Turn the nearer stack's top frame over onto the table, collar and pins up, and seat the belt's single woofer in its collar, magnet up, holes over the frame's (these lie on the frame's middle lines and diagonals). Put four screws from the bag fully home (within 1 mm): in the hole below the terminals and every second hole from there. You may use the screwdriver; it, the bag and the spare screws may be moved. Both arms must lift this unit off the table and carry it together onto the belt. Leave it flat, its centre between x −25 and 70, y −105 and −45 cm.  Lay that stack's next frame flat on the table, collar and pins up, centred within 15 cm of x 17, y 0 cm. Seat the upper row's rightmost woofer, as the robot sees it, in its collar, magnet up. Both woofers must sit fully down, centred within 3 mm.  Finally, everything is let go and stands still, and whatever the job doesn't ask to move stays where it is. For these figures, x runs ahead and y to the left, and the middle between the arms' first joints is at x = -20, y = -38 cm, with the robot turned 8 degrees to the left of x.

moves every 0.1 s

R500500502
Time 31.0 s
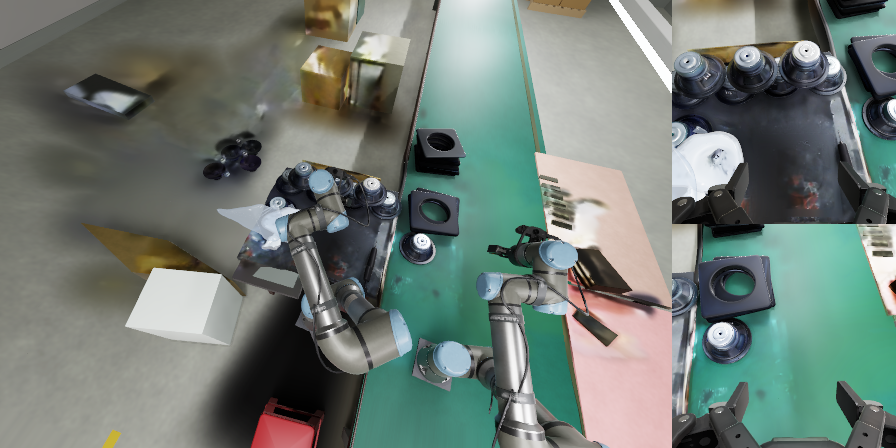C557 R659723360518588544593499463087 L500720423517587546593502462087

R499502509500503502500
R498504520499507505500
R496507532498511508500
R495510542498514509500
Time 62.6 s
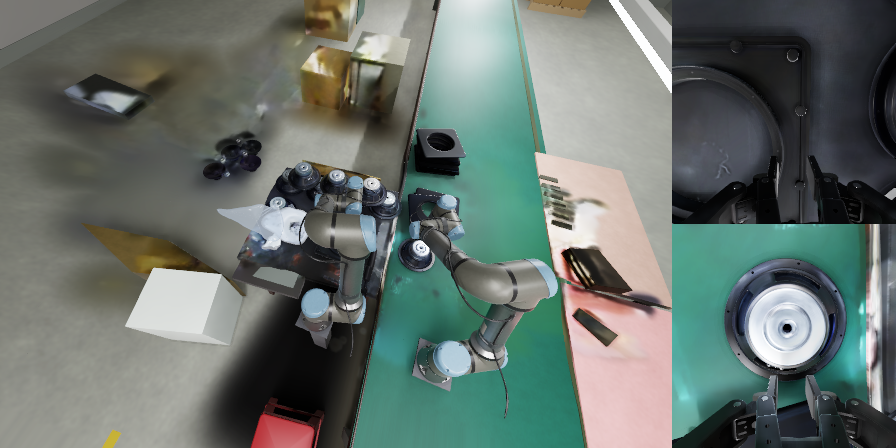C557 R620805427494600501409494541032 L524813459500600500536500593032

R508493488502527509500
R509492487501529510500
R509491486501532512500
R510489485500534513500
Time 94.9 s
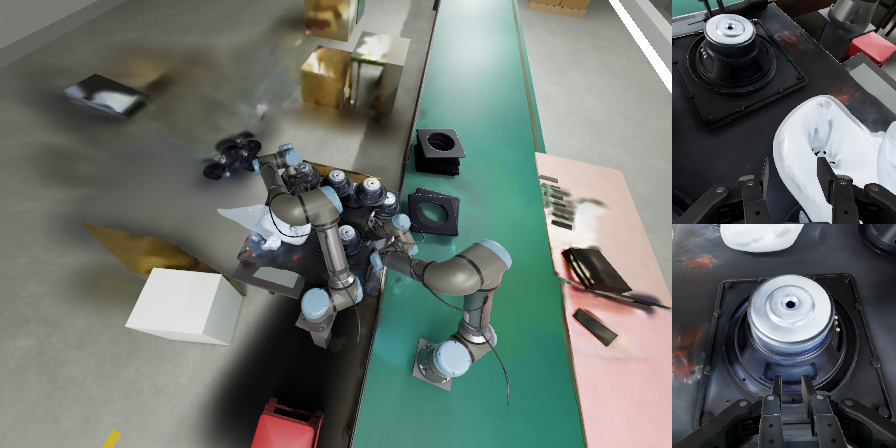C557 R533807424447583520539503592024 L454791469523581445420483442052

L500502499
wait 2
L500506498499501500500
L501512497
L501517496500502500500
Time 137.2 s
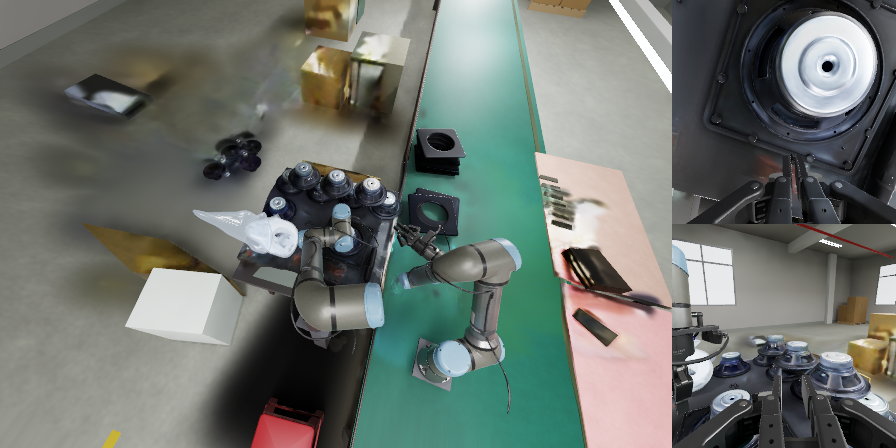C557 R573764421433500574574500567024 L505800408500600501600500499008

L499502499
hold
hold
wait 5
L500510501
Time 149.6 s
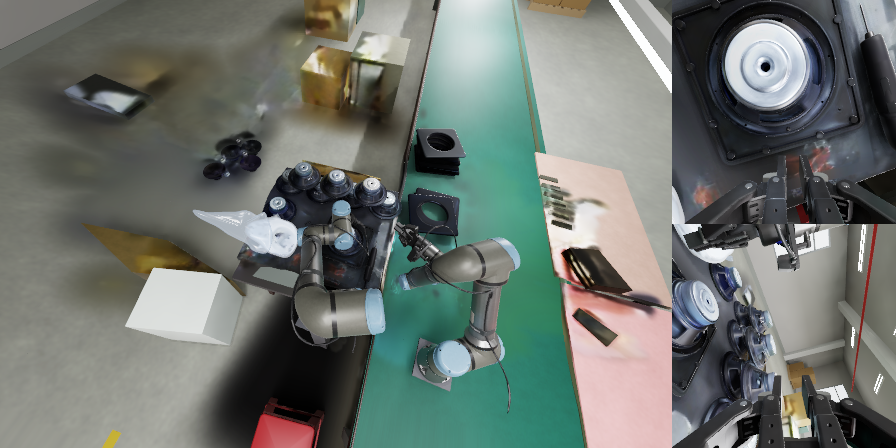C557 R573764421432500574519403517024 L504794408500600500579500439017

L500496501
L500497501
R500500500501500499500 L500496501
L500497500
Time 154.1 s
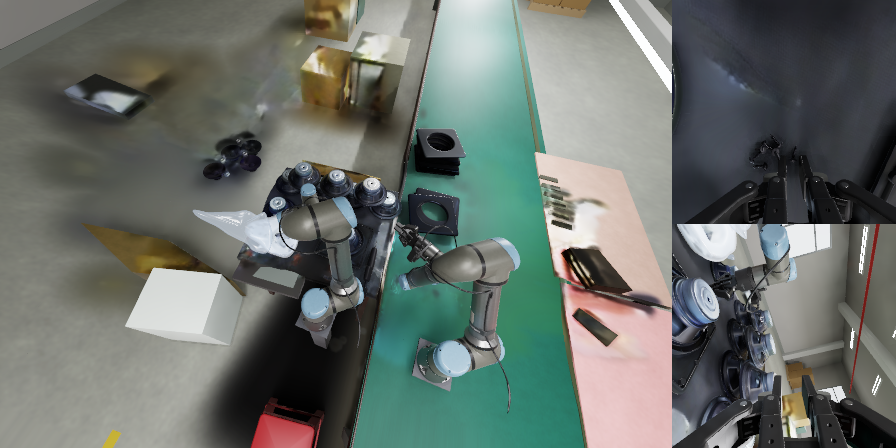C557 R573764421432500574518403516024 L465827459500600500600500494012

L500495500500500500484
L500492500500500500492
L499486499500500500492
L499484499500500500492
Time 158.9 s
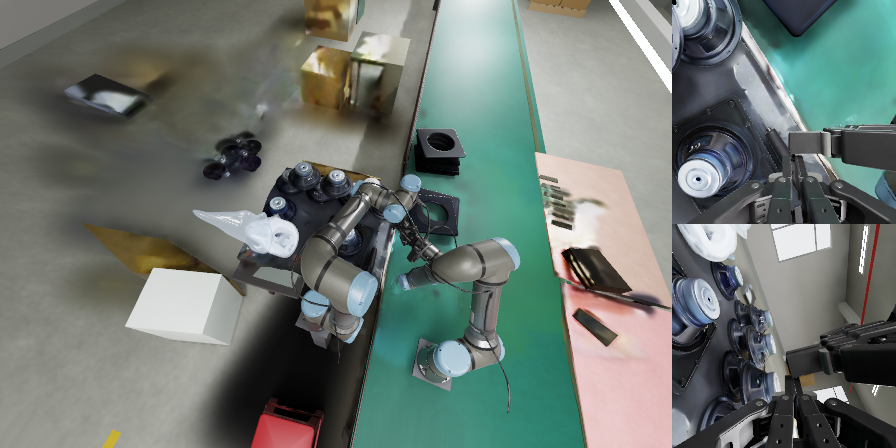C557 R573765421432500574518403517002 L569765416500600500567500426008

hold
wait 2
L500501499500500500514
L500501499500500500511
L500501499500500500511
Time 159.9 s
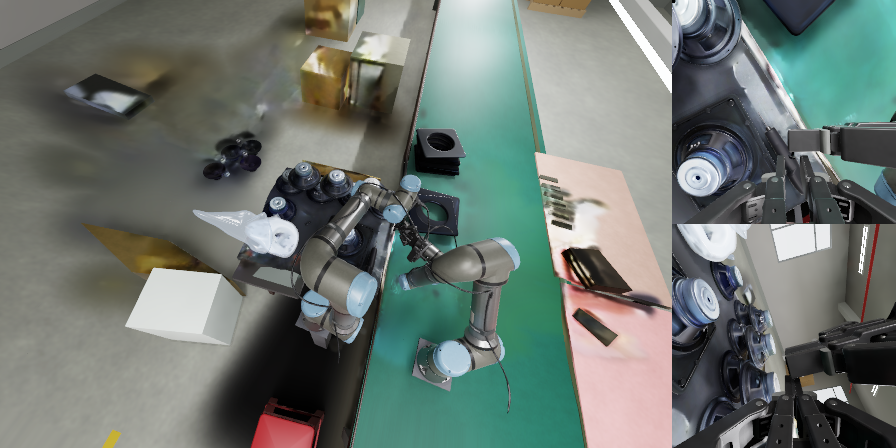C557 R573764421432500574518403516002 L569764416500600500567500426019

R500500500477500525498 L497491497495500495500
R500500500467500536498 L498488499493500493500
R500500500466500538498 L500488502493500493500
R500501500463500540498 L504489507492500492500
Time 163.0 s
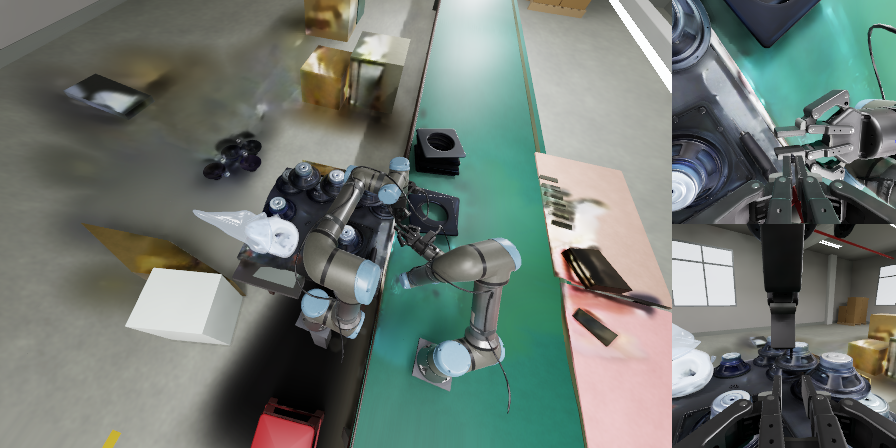C557 R573764421432500574574500568024 L573754417517596480565474429008

L503494497
L503493497
L504493496
L503493497
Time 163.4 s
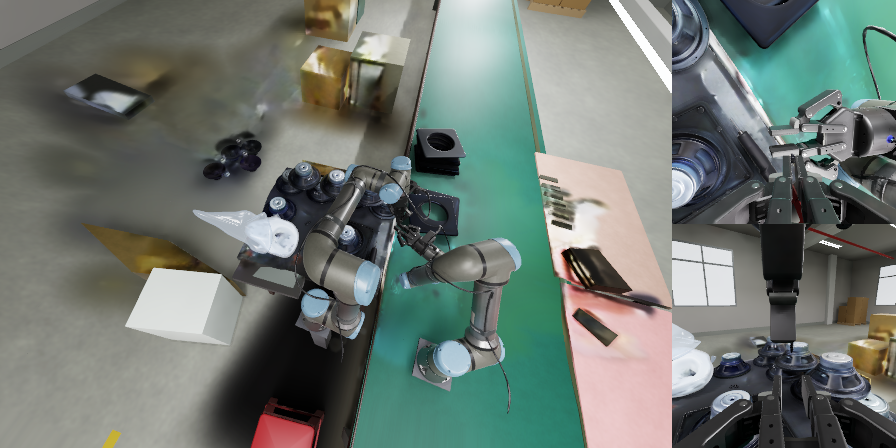C557 R573764421432500574574500568024 L574753416517596480565474429008

L503494497
L503494498
L503494498
L502495498
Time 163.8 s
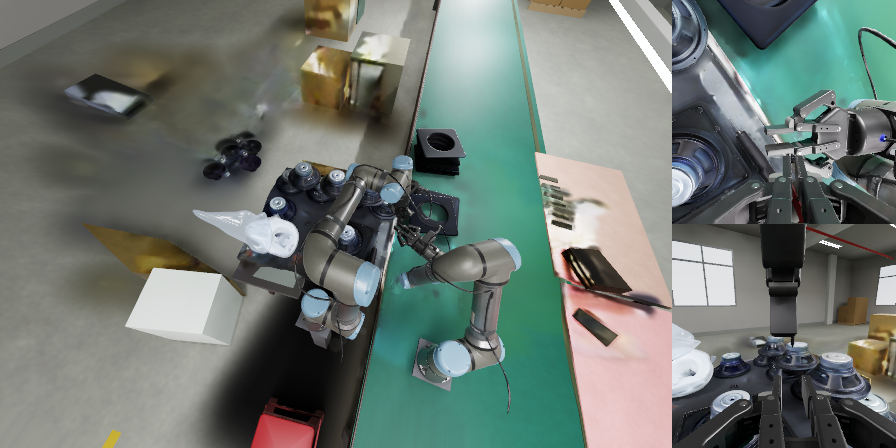C557 R573764421432500574574500568024 L575751416517597480565474429008

L502496498
L502496498
L502496499
L502496499
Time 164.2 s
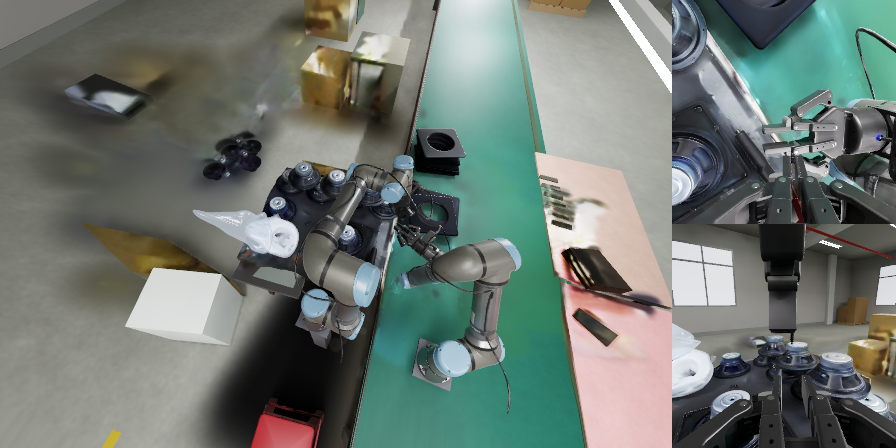C557 R573764421432500574574500568024 L575750415517597480565474429008

L502496499
L502496498
L501496499
L502496499
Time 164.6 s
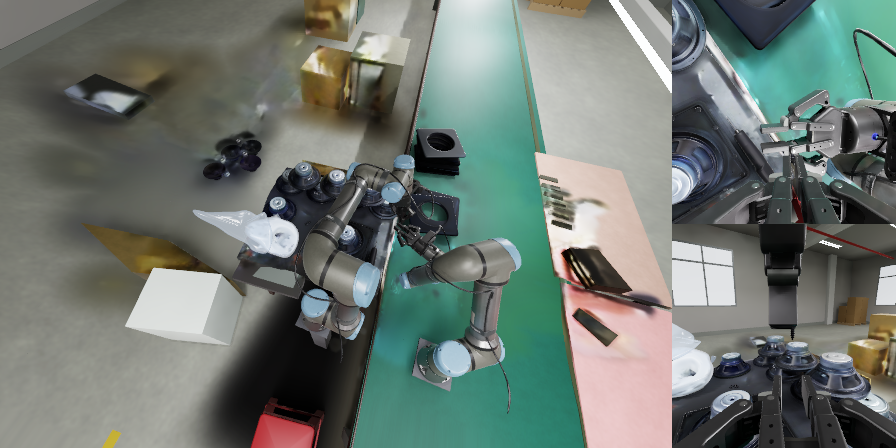C557 R573764421432500574574500568024 L576749415517596480565474429008

L502496499
L502497498
L501497498
L501497499
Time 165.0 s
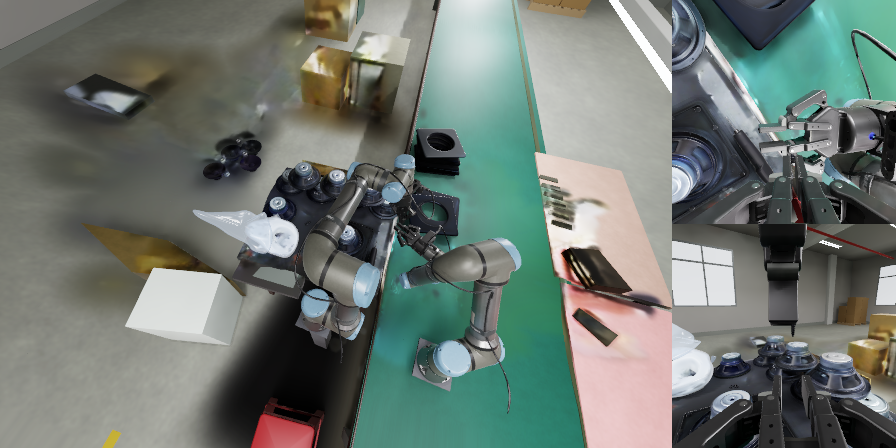C557 R573764421432500574574500568024 L576748414517597480565474429008

L501497499
L502497500
L501498499
hold
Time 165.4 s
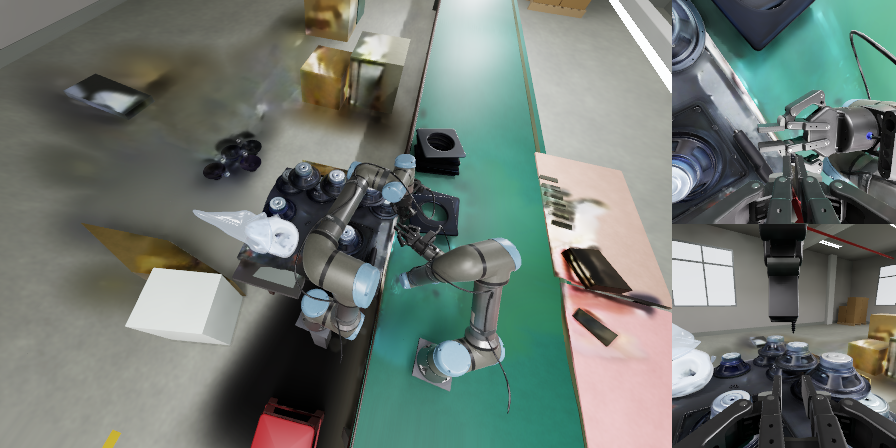C557 R573764421432500574574500568024 L576748414518597481565474429008

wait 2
L500500500500499500493
L499502501500497501493
L497503502500494502493
L495505503500490503493
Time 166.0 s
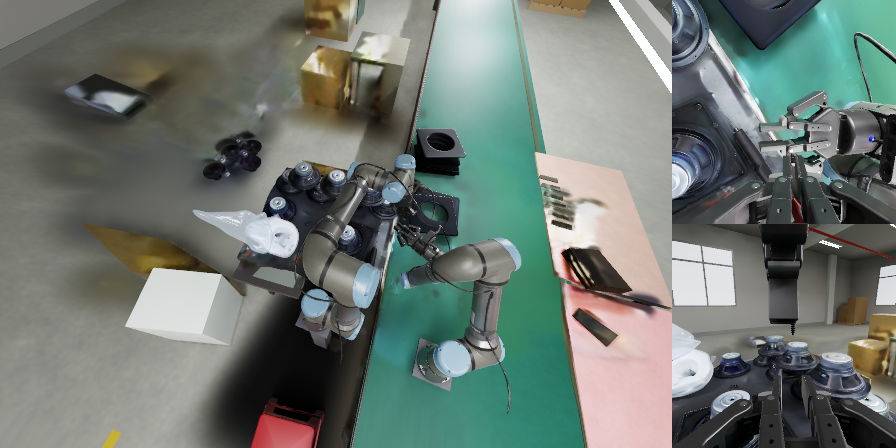C557 R573764421432500574574500568024 L576748414517597481569475432008

L493507504499487503493
L491509506499484503493
L489510507499481504493
L488511507499478505493
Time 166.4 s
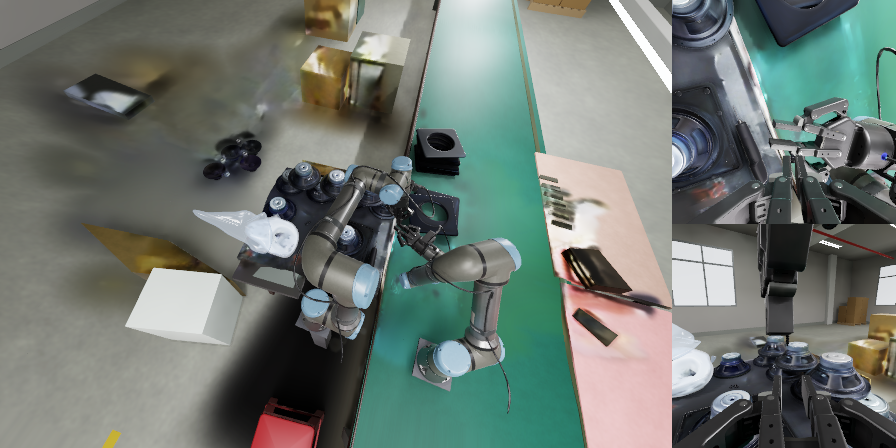C557 R573764421432500574574500568024 L573751416517597483582477448008

L487513507499476506493
L486514508499474506493
L484515508499473506493
L483515508499471505493
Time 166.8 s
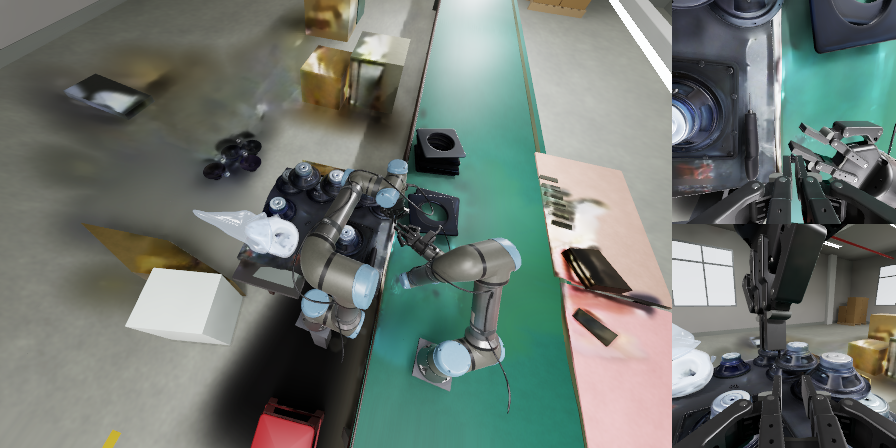C557 R573764421432500574574500568024 L568757419514598487596483478008

L482516507499470505493
L482516507499468506493
L481517507499467506493
L481517507499466506493
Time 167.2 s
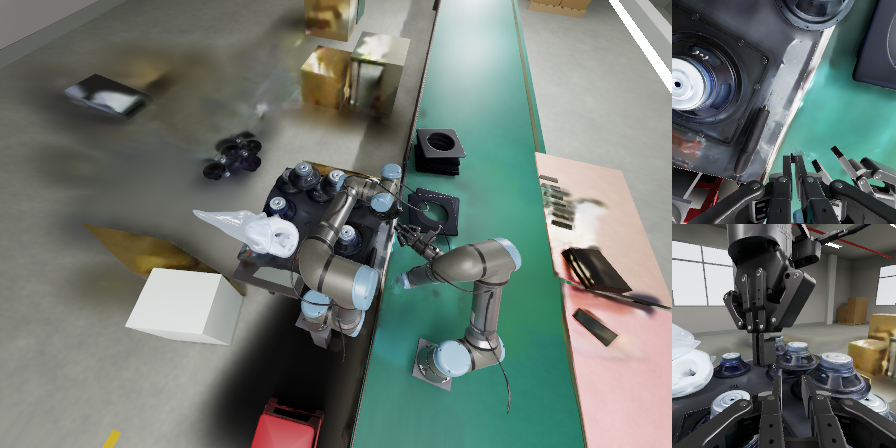C557 R573764421432500574574500568024 L561763421512599491598490517008

L480517506500466506493
L480516506500466506493
L479517505500466505493
L480517505500466504493
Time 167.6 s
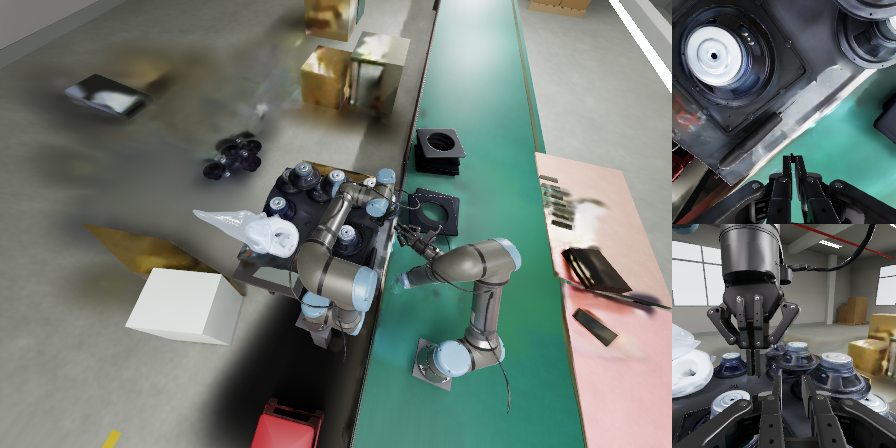C557 R573764421432500574574500568024 L554769423508600495582496557008

L480516503500467504493
L481515503500468504493
L481514502500469504493
L482514502500471504493
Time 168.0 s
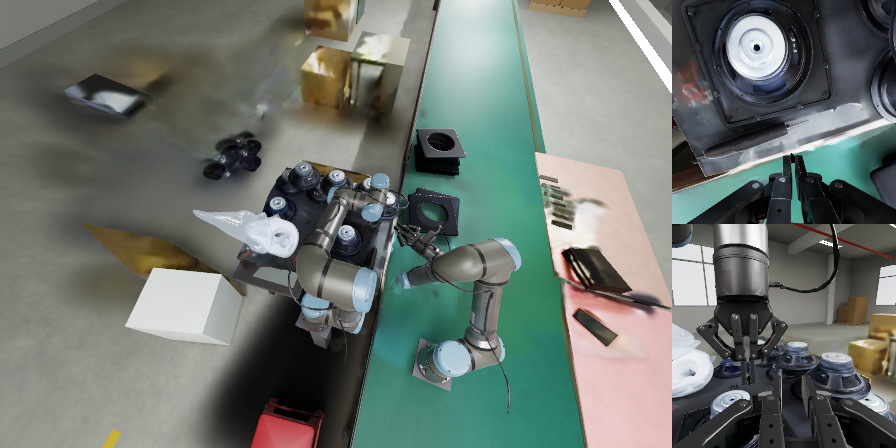C557 R573764421432500574574500568024 L548774423505600497554500584008

L483513501501472503493
L484513501501474503493
L486511501501476502493
L487510501500479502493
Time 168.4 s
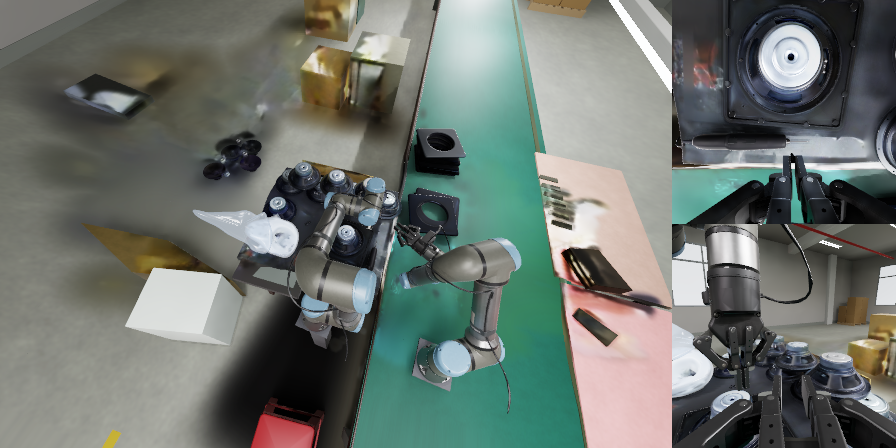C557 R573764421432500574574500568024 L542779424502600499525501597008

L489509500500481502493
L490508500501484502493
L492506500501487502493
L494504500501491501493
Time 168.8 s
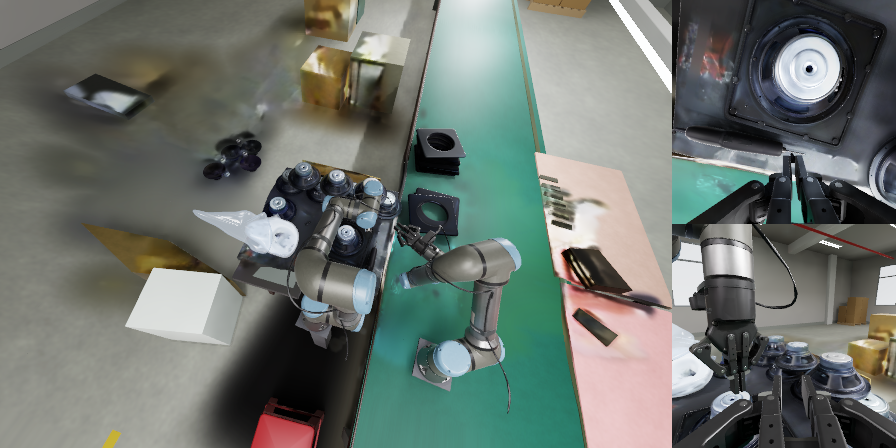C557 R573764421432500574574500568024 L539781423500600500506500600008

L496502500500494500493
L498501500
hold
hold
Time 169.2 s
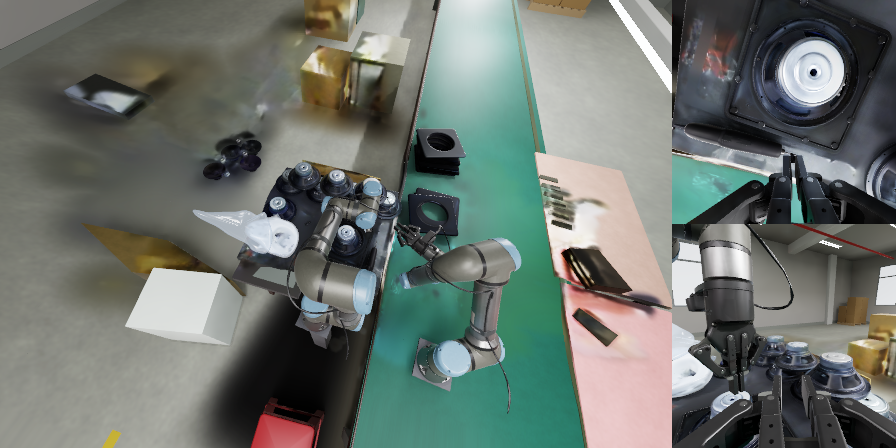C557 R573764421432500574574500568024 L539782423500600500502500600008

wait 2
L500508502
L500529505
L501556507
L500576505
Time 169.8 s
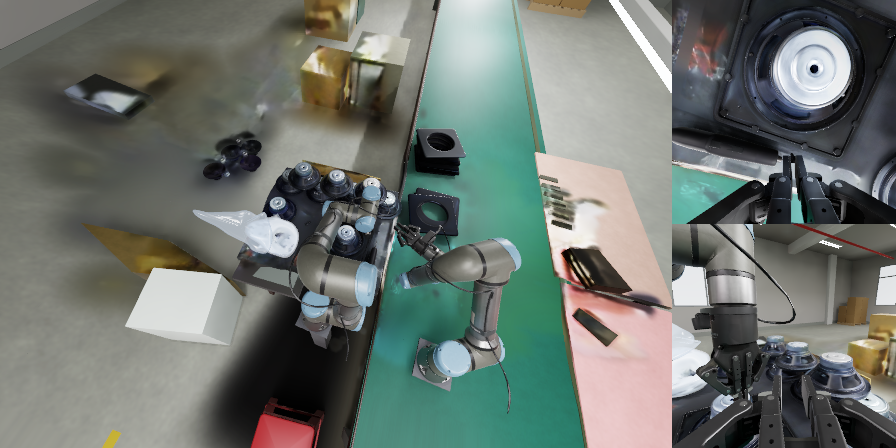C557 R573764421432500574574500568024 L539790425501600500502500600008

L499579500
L497569494
L497547494
L498522496
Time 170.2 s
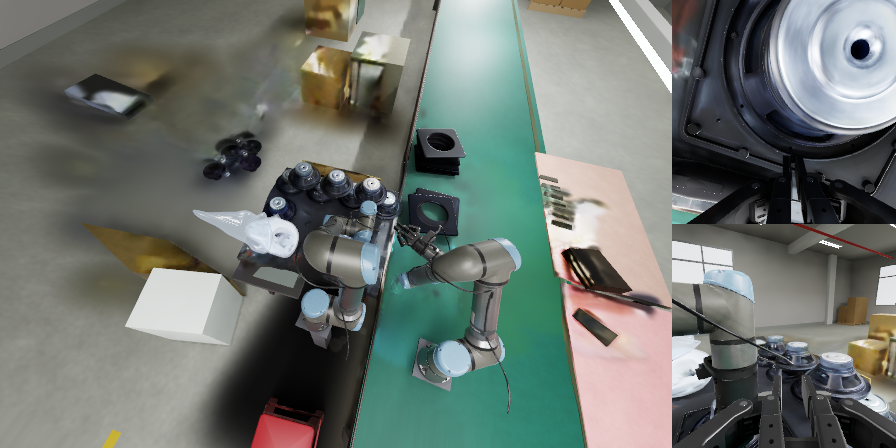C557 R573764421432500574574500568024 L538816424500600500502500600008

L499506499
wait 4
L500501500
L500502500
L501503500
L501504500
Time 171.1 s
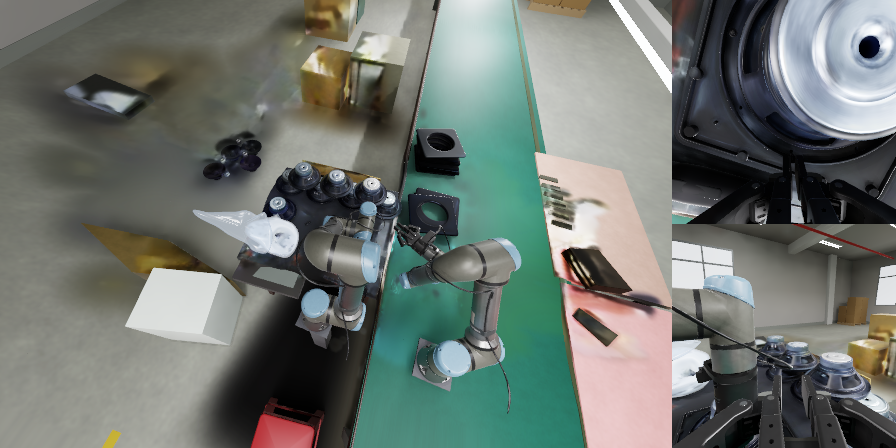C557 R573764421432500574574500568024 L538817424500600500502500600008

L501504500
L500504500
L500503500
L500503500
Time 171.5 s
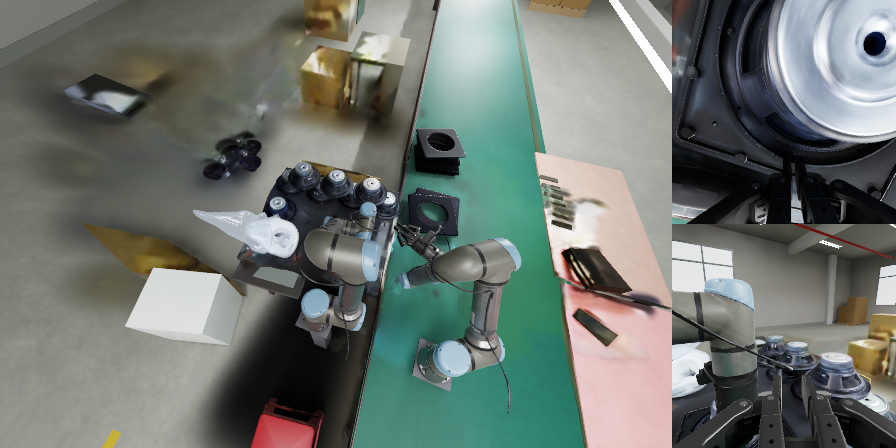C557 R573764421432500574574500568024 L538818424500600500502500600008

L500503500
L500503500
L500503500
L500503500
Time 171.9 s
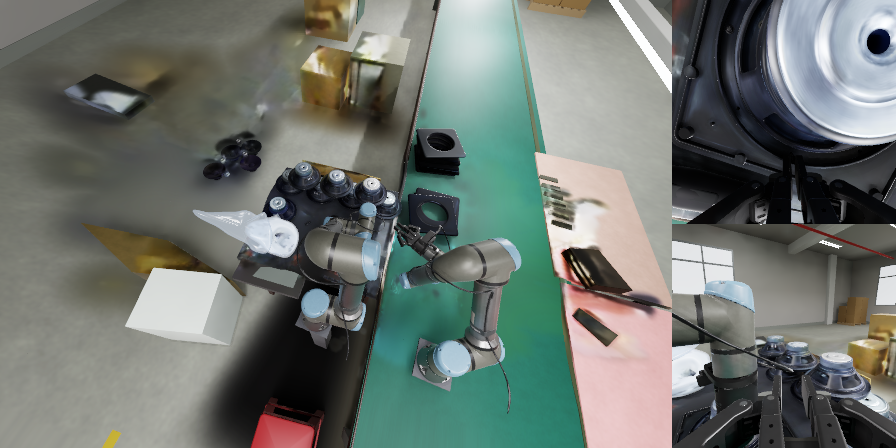C557 R573764421432500574574500568024 L538819424500600500502500600008

L500502500
L500501500
hold
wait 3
L500501500500501500514
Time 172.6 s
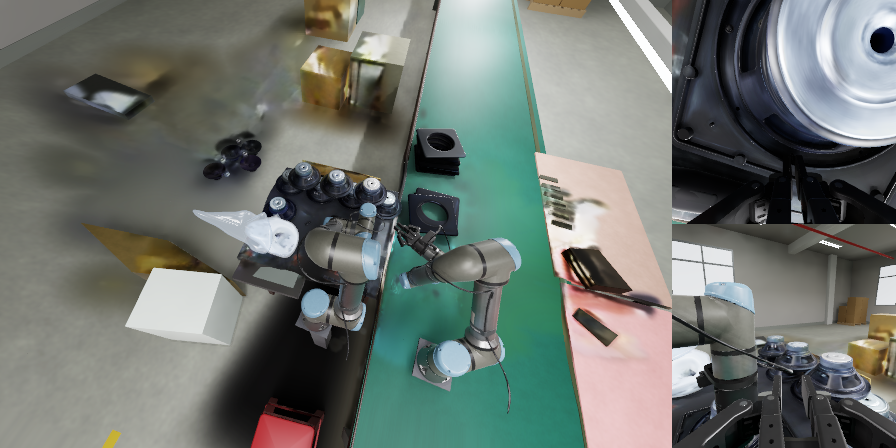C557 R573764421432500574574500568024 L538819424500600500502500600008

hold
hold
L500500500500499500495
L501500499500501495490
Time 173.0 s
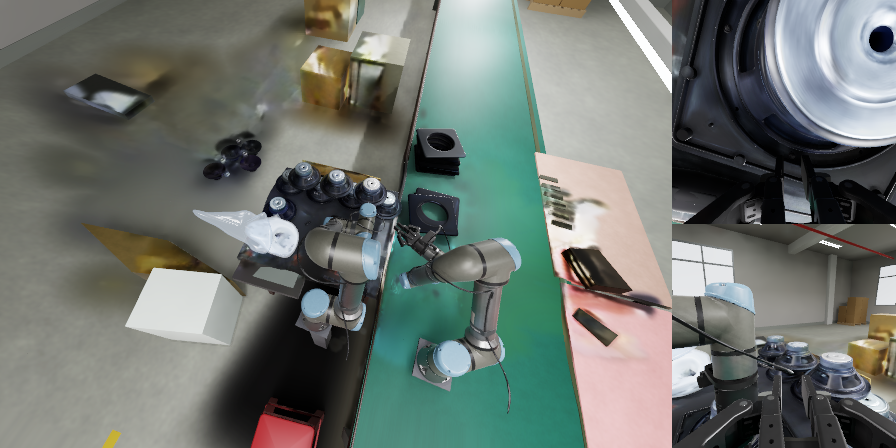C557 R573764421432500574574500568024 L538820424501600500502500600016

L501500499499504490491
L501499499499506486500
L501499500499506486500
L501499500500504491500
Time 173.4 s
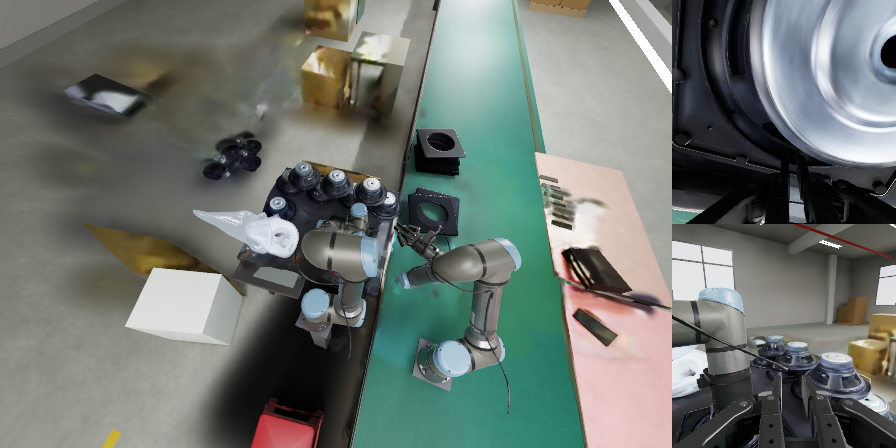C557 R573764421432500574574500568024 L539820423516599498508501600011

L501500501501502496500
L501499500501500500488
L500499500500500500488
L500499500500500500489
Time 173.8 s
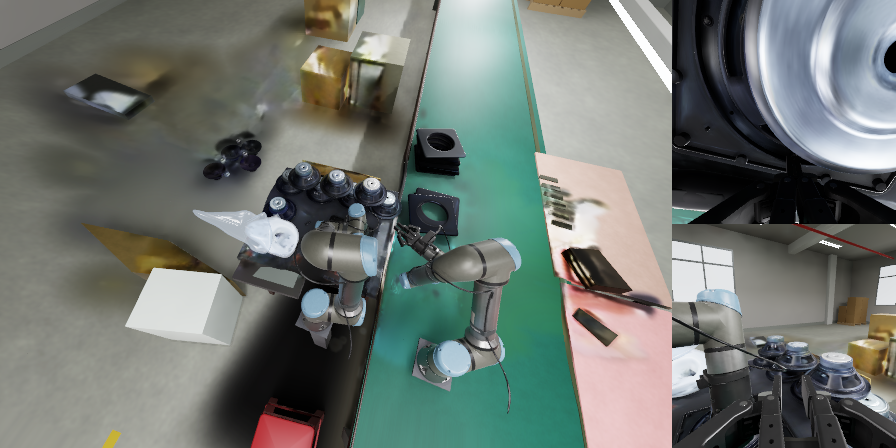C557 R573764421432500574574500568023 L539820423518598498509500600000

hold
hold
hold
hold
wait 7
